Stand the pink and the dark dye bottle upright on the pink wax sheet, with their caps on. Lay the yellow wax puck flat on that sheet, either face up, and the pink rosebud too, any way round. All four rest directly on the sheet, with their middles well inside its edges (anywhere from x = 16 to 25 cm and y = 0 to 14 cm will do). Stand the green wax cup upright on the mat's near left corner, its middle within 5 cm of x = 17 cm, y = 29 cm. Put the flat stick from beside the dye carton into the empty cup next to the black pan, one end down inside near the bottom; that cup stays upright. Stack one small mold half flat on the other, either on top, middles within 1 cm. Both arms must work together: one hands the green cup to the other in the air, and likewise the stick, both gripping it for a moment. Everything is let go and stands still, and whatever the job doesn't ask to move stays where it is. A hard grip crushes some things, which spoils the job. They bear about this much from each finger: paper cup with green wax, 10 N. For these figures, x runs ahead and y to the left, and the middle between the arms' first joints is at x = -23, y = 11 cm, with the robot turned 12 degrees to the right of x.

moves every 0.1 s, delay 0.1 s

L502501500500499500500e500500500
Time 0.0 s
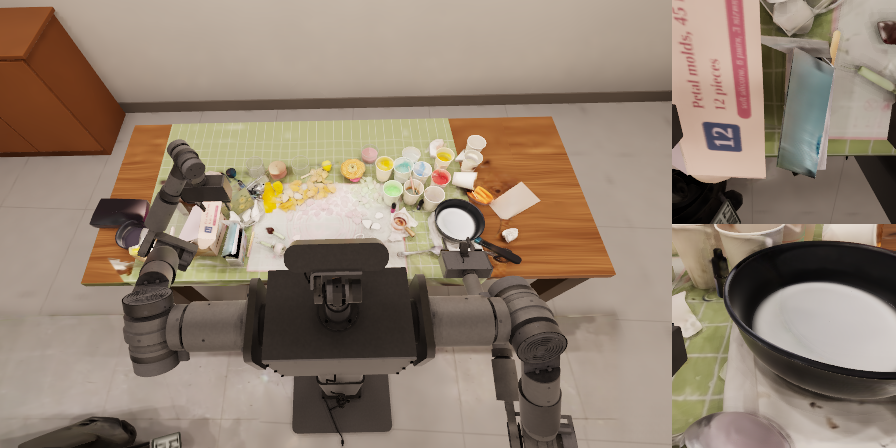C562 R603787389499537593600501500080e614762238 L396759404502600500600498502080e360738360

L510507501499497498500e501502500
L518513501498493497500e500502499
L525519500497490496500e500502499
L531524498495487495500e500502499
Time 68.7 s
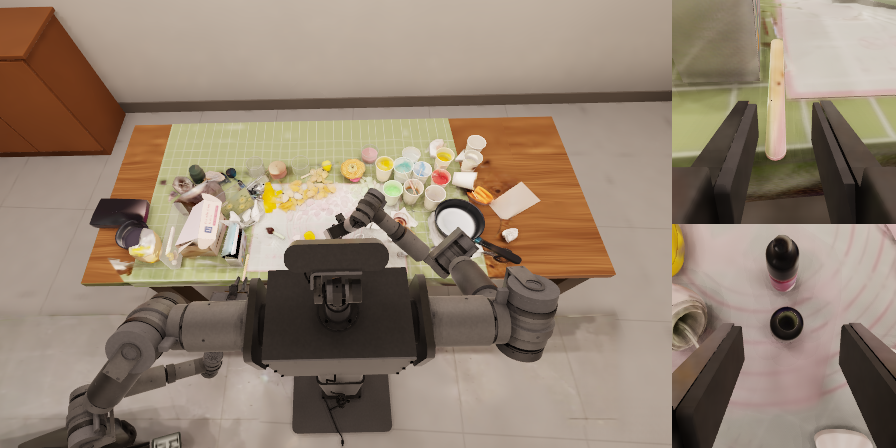C562 R501792399482592535588500547036e581761353 L411809360509538592600498492020e338752257

L506503513500499497500
L506503514500499497500
L505503514500499497500
L506503514
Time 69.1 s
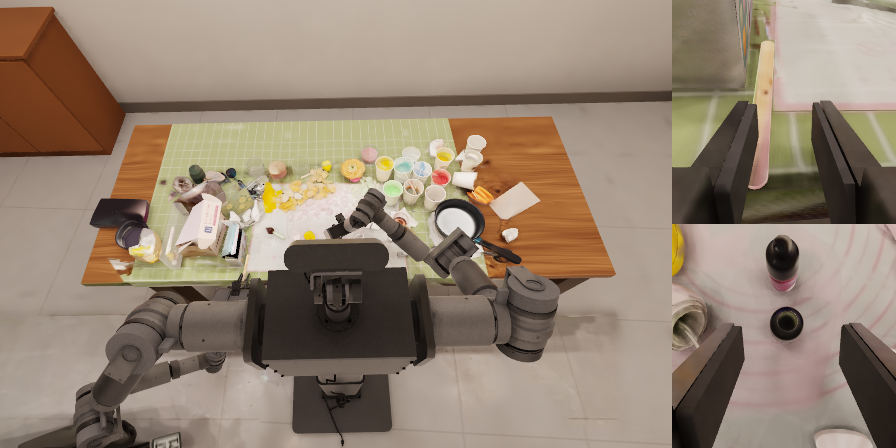C562 R501792399482592535588500547036e581761353 L413810365509538592600494493020e340754259

L504501509
L501502503e499502507
L500505500e498501506
L501505501
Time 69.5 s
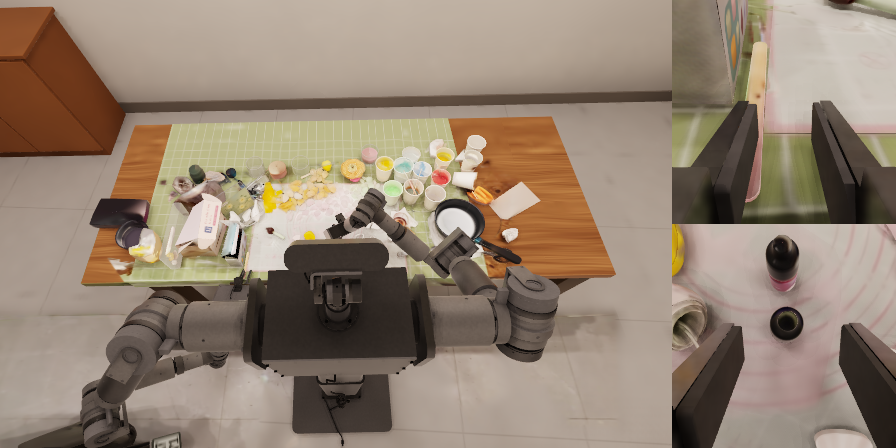C562 R501792399482592535588500547036e581761353 L414810368508537593600494494020e341756261

L500505500
L500503498
L500502496
L499502492
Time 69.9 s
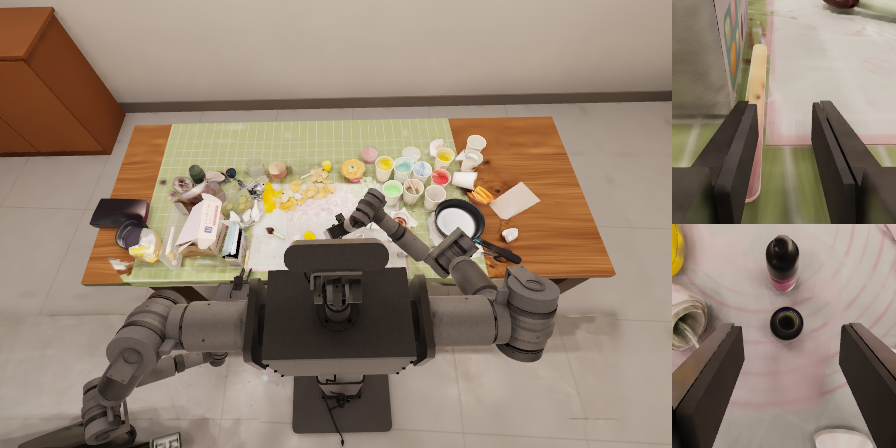C562 R501792399482592535588500547036e581761353 L414810369508536593600494493020e341756262

L499502488
L500502486
L500502490
L500502493
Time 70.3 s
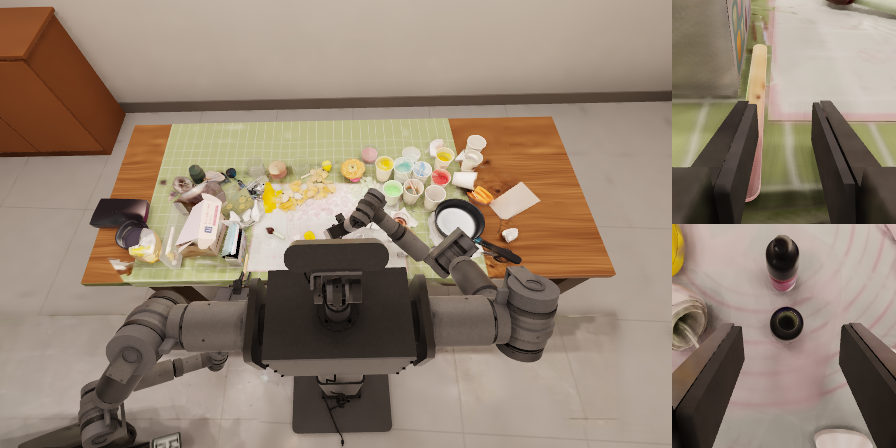C562 R501792399482592535588500547036e581761353 L414810365508536593600494494020e341755260

L500502493
L500498495
L500495498
L499496496
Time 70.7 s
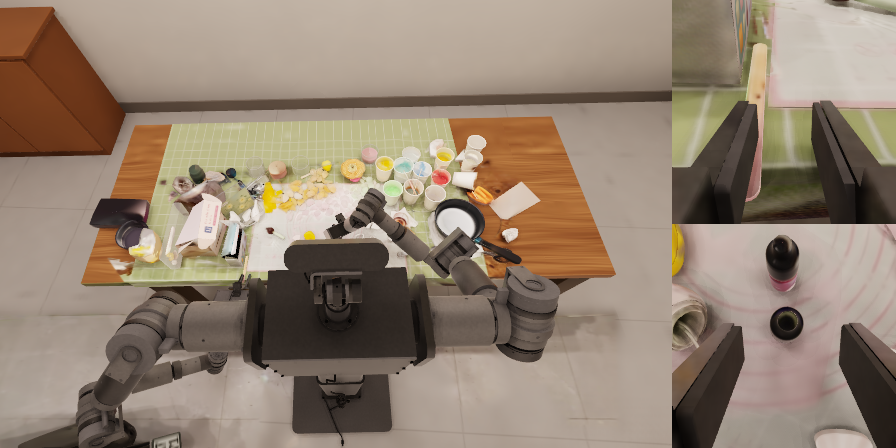C562 R501792399482592535588500547036e581761353 L414810363508537593600493494020e340754259

L497497495
L497499495500500501500
L497499496500500502500
L497499496
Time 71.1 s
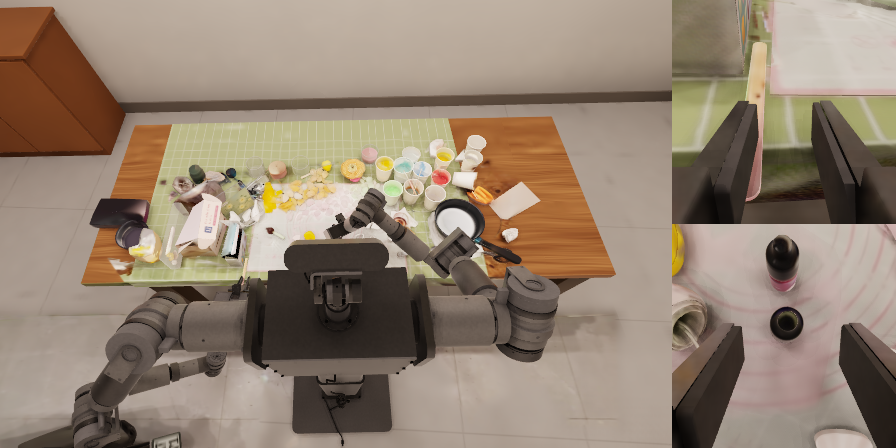C562 R501792399482592535588500547036e581761353 L413810361508537592600495493020e339753258

L497499497500500501500
L497499497
L498499497500500501500
L498499497
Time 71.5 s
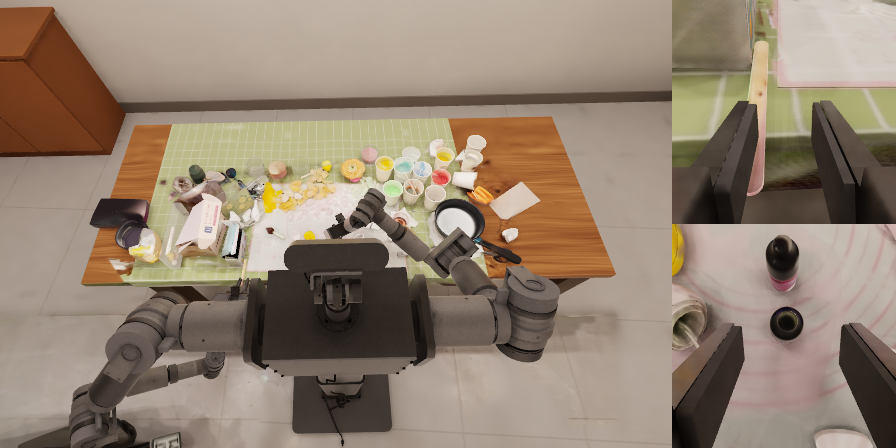C562 R501792399482592535588500547036e581761353 L412810359508538592600496493020e338752258

L498499498500500501500
L498499498
L499499498
L499499498500500501500
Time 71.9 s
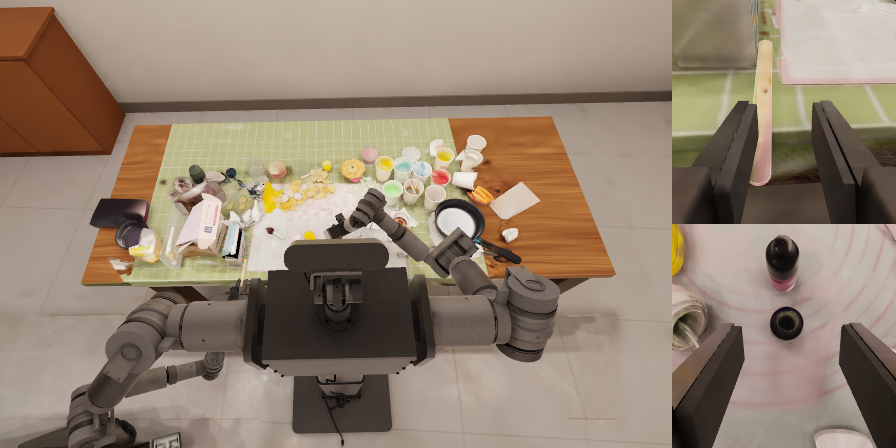C562 R501792399482592535588500547036e581761353 L411810358508538592600497493020e338751257

L499499498
L498499498
L498499498501500501500
L499499498
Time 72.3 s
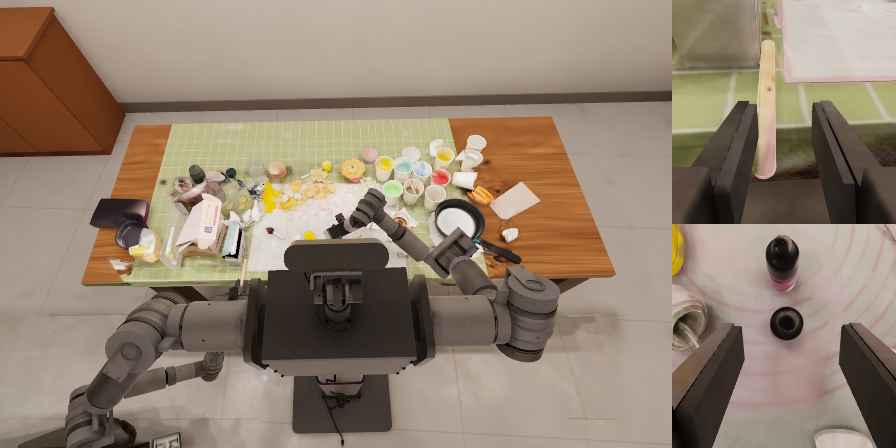C562 R501792399482592535588500547036e581761353 L411809358507537592600498493020e338751257

L499500499
L498499499
L498499498500500501500
hold
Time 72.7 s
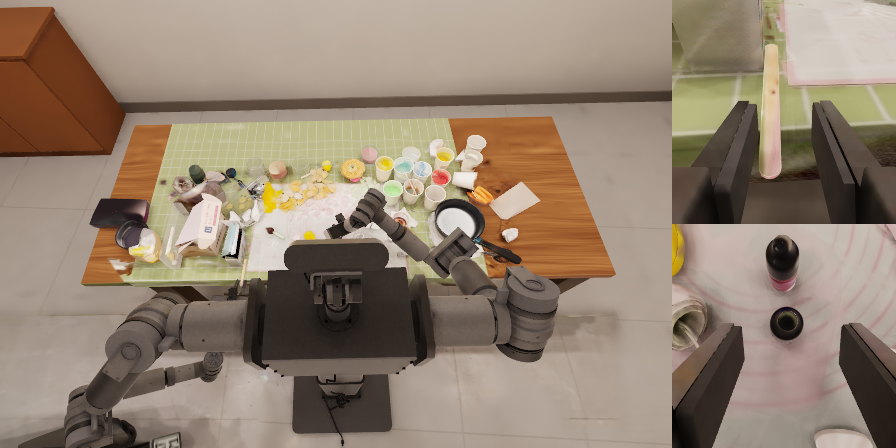C562 R501792399482592535588500547036e581761353 L410809357507537593600499493020e337750257

hold
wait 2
L498505503499499500500
L496510506499498500500
L496509507
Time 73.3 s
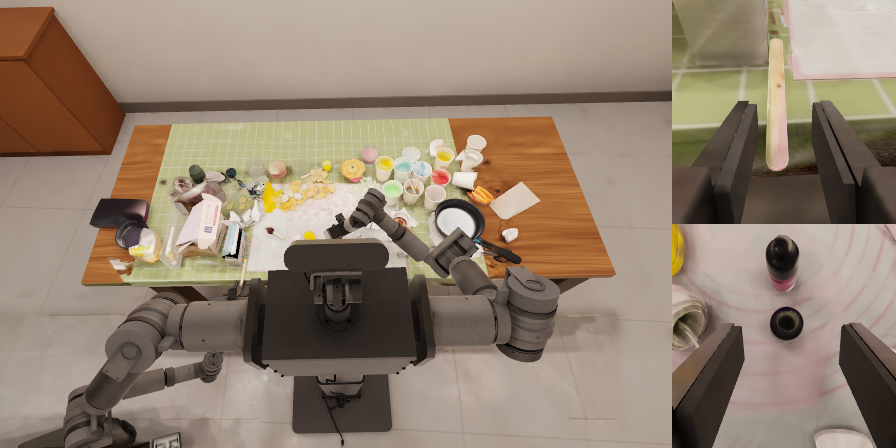C562 R501792399482592535588500547036e581761353 L409810357505538592600499494020e338751257

L498509504
L499510502
L500507500
L500503500
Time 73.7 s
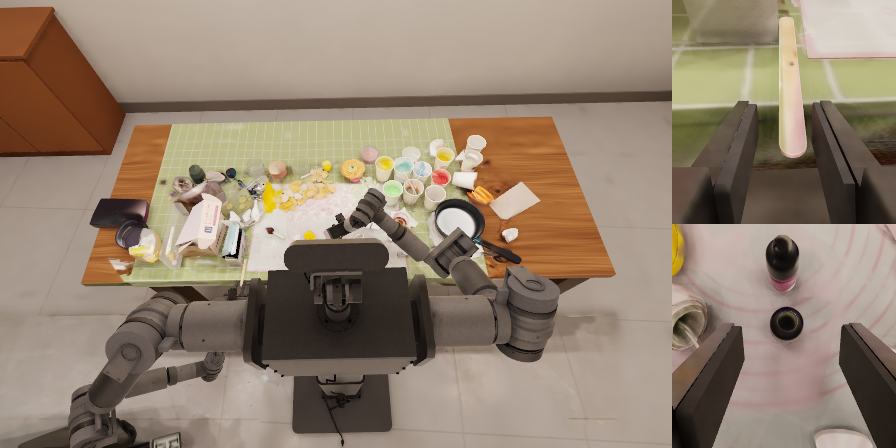C562 R501792399482592535588500547036e581761353 L408814358505538592600500495020e339752257

L500502501500499500488
L500501501500499500488
L499500501500499500494
L500500501
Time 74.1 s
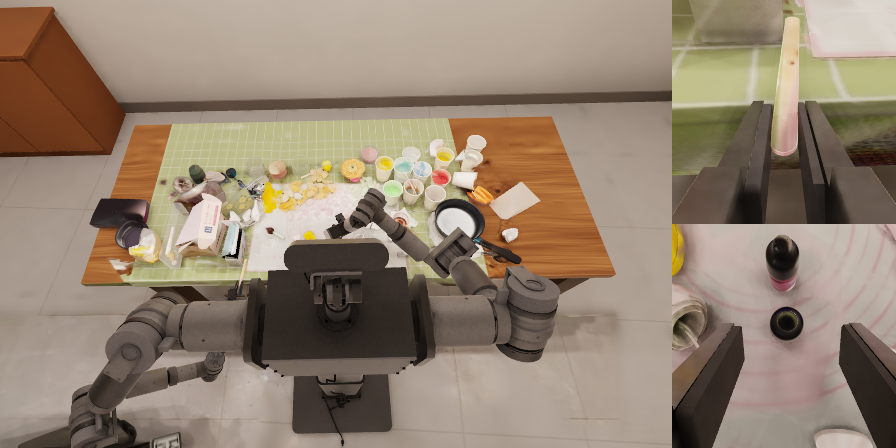C562 R501792399482592535588500547036e581761353 L408814358504538592600500496009e339752257

hold
hold
L501494500
L502488500
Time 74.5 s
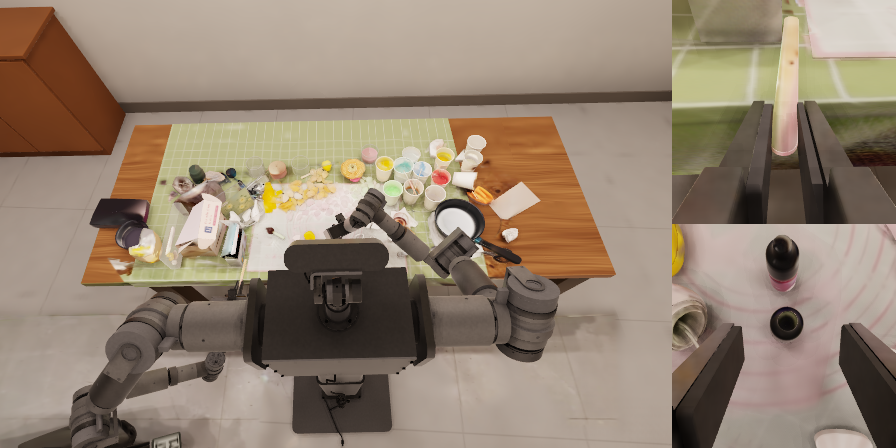C562 R501792399482592535588500547036e581761353 L408813358504538592600500496009e339752257

L502488500
L503488500
L503487500
L503486499
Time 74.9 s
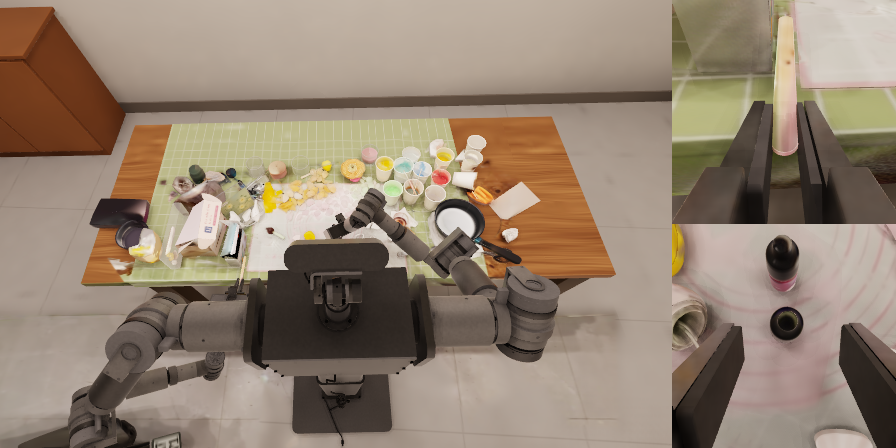C562 R501792399482592535588500547036e581761353 L410808359504538593600500496008e339752256

L503486499
L504486499
L503490500
L502490499
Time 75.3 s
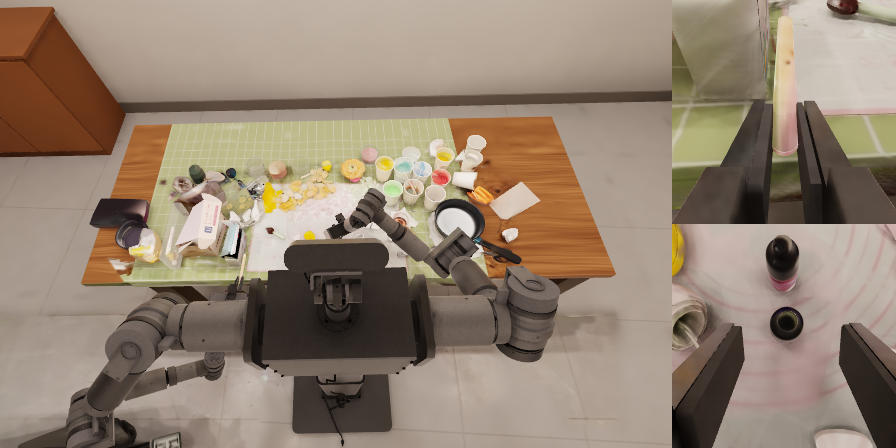C562 R501792399482592535588500547036e581761353 L411802359504538593600500496008e339751255

L503488500
L504486499
L503486499
L503487499
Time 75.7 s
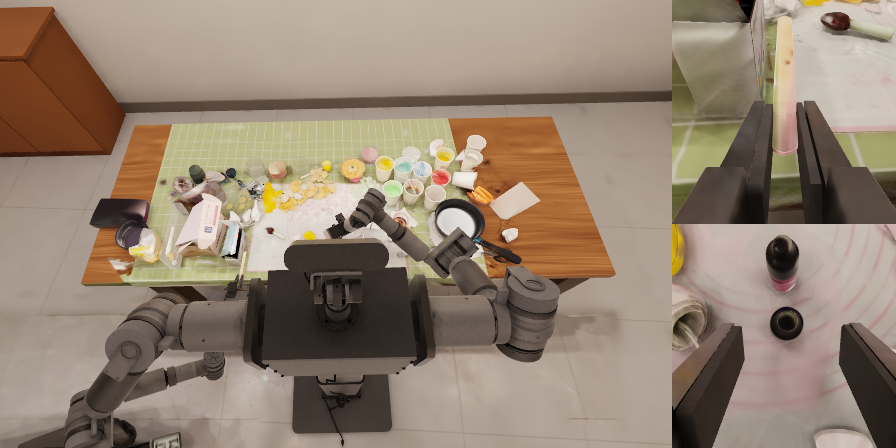C562 R501792399482592535588500547036e581761353 L412797359504538593600500495008e338751256

L503490500
L504494503
L502498502
hold
